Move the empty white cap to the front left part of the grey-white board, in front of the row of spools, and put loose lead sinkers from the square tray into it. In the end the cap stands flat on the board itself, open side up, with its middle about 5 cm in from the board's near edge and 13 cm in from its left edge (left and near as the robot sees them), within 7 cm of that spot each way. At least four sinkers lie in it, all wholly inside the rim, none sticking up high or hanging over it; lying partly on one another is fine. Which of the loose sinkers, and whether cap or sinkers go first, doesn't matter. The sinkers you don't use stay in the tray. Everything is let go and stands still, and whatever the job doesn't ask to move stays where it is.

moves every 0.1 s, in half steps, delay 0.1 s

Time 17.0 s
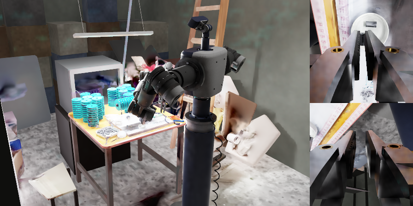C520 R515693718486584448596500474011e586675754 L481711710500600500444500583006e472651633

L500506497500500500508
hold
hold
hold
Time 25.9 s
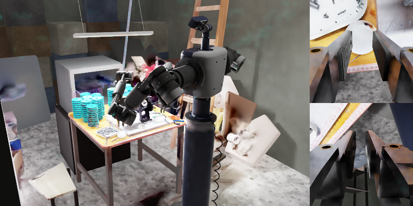C520 R515693718486584448596500474011e586675754 L443706690500600501590499544024e446647614

L449520508498504501500
L478528507
L493532508
L501520504
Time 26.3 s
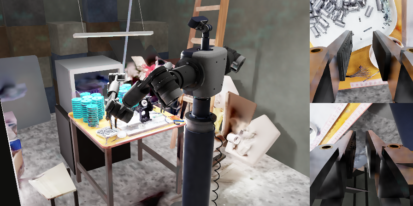C520 R515693718486584448596500474011e586675754 L432710692500600500591500541024e443643614

L500506500
hold
hold
L502510503500502500495
L503522508500502500495
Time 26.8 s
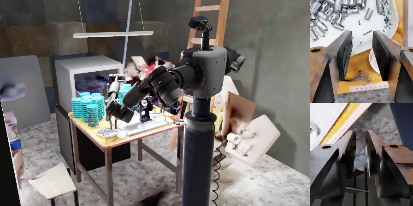C520 R515693718486584448596500474011e586675754 L432712692500600500591500541024e444643615

L507534512
L508542514500502500500
L506536508
L504526502
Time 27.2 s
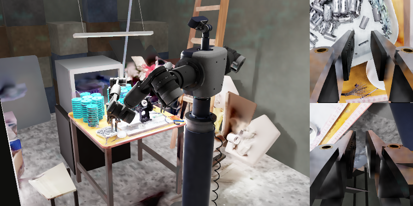C520 R515693718486584448596500474011e586675754 L433719695500600500592500540020e446645616

L498512504
L496502508e510502510
L494496512e510498513
L498496514
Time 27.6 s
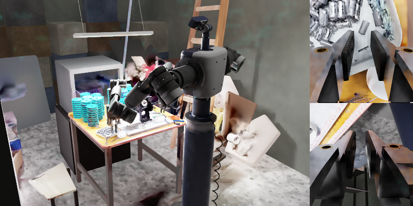C520 R515693718486584448596500474011e586675754 L433721696499600500592501540020e447645617

L498498507500500500495
L500500503500500500495
L498500501500500500495
L498500501500500500495
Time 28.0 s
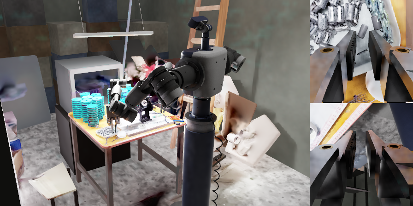C520 R515693718486584448596500474011e586675754 L433721697500600500592500540015e448645619

L500500500500500500495
L500500500500500500495
L500500500500500500495
L500500500500500500495
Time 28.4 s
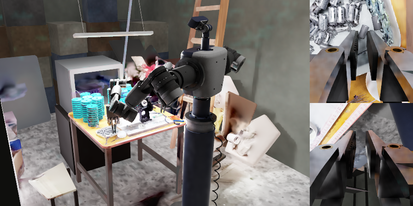C520 R515693718486584448596500474011e586675754 L432721697500600500592500540010e448645619

L500500500500500500495
L500502500500500500508
L500486500
L500470500
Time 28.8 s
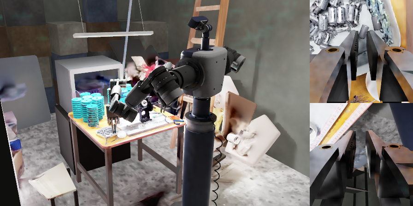C520 R515693718486584448596500474011e586675754 L433721697500600500592500540010e448644619

L514454495
L528446487500496500500
L560458473502492499500
L583470458503488500500
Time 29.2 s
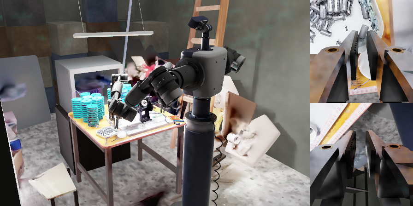C520 R515693718486584448596500474011e586675754 L438711696500600500591500542010e448645618

L603482468502488499500
L612486487500488500500
L610492528500488500500
L606500563502488499500
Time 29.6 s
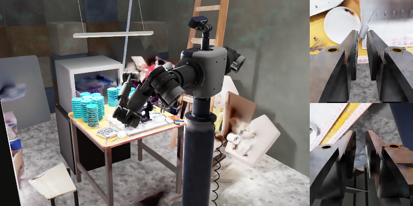C520 R515693718486584448596500474012e586675754 L457707691499600500585501552010e454652617

L596502579502488499500
L589504583502488499500
L569508566500490500500
L553512548499494498500
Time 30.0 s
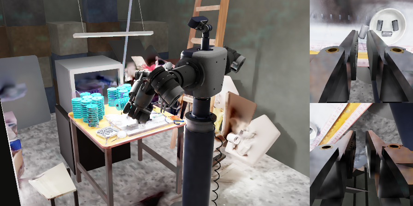C520 R515693718486584448596500474012e586675754 L476708706500600501580500560010e466651630

L526522525
L509528508
L503518500
L502506499
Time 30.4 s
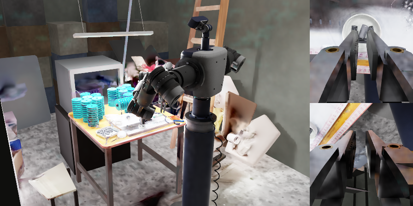C520 R515693718486584448596500474012e586675754 L480712711500600501579499562010e471650634

hold
hold
L500500500500500500514
L500500500500500500512
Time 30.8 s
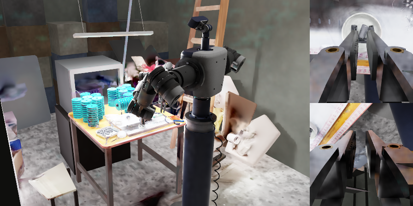C520 R515693718486584448596500474012e586675754 L480712710500600500579500562011e471650634

L500500500500500500509
hold
hold
hold
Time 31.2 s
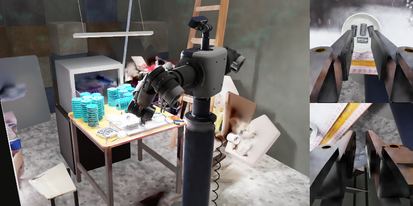C520 R515693718486584448596500474012e586675754 L480712710500600500579500562021e471650634

L500486500
L500474500
L508448491
L514428482
L512442486
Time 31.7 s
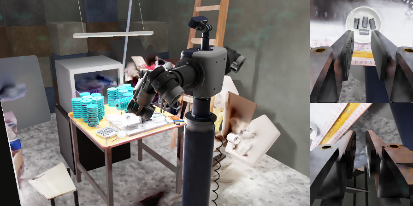C520 R515693718486584448596500474012e586675754 L481705708500600499578500562021e470649634

L510462490
L505482494
L502494499e490494497
hold
